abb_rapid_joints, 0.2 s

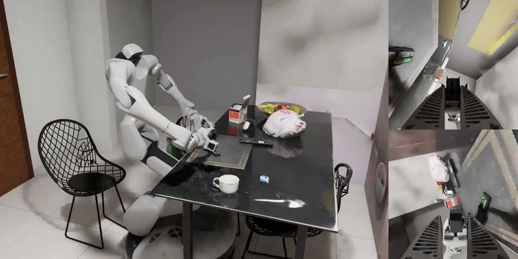R joints -2 -58 -121 -84 156 -53 26, 458 -4 143, 8 97 -24, -31 -21 -93, 59. L joints 112 63 16 -120 -150 18 -15, 433 46 134, 65 -76 -5, 31 21 93, 32. Camera 962 -1668 813, -32 88 -34, 94 34 0
T_ROB_R: MoveAbsJ [-2.0,-58.2,-120.7,-83.6,155.8,-52.5,26.3], vmax, fine, tool0;
T_ROB_R: g_MoveTo 59.0;
T_ROB_L: MoveAbsJ [111.8,63.4,16.4,-119.6,-149.6,18.3,-14.6], vmax, fine, tool0;
T_ROB_L: g_MoveTo 32.5;

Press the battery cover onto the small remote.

T_ROB_R: MoveAbsJ [-2.8,-56.1,-120.8,-84.0,157.1,-50.2,25.3], vmax, fine, tool0;
T_ROB_R: g_MoveTo 60.3;
T_ROB_L: g_MoveTo 28.8;
